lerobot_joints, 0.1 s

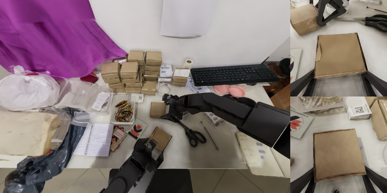R joints -31 30 65 -70 -28 34 18, 498 -71 22, 15 65 -74, 97 -23 0, 76. L joints -18 -13 -41 94 -2 3 -17, 327 -13 18, 62 -53 -58, -65 -76 0, 80. Torso joints 20. Base. Camera 219 22 624, 52 1 -86, 0 -100 -1
{"right_j1.pos": -31.4, "right_j2.pos": 29.7, "right_j3.pos": 65.2, "right_j4.pos": -70.3, "right_j5.pos": -27.6, "right_j6.pos": 34.1, "right_j7.pos": 18.4, "right_grip.pos": 76, "left_j1.pos": -18.3, "left_j2.pos": -13.2, "left_j3.pos": -41.3, "left_j4.pos": 93.8, "left_j5.pos": -1.6, "left_j6.pos": 3.4, "left_j7.pos": -16.7, "left_grip.pos": 80, "t1.pos": 20.0, "forward.pos": 0.0, "left.pos": 0.0, "turn_left.pos": 0.0}

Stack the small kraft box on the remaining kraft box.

{"right_j1.pos": -31.4, "right_j2.pos": 30.0, "right_j3.pos": 65.0, "right_j4.pos": -71.0, "right_j5.pos": -28.1, "right_j6.pos": 34.0, "right_j7.pos": 19.1, "right_grip.pos": 72, "left_j1.pos": -18.3, "left_j2.pos": -13.2, "left_j3.pos": -41.3, "left_j4.pos": 93.8, "left_j5.pos": -1.6, "left_j6.pos": 3.4, "left_j7.pos": -16.7, "left_grip.pos": 77, "t1.pos": 20.0, "forward.pos": 0.0, "left.pos": 0.0, "turn_left.pos": 0.0}
